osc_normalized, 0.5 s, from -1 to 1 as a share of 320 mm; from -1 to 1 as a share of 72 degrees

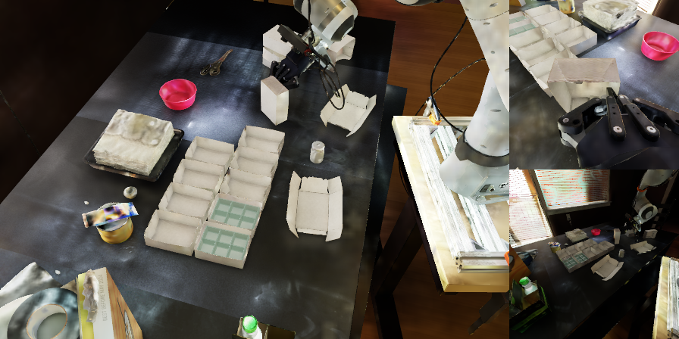R 524 -314 86, 69 42 -59, 51 -86 0, 2. Camera 580 717 916, -1 -65 -76, -100 1 0

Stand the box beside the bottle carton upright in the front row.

[-0.016, 0.013, 0.015, 0.052, 0.398, -0.076, 1.00]
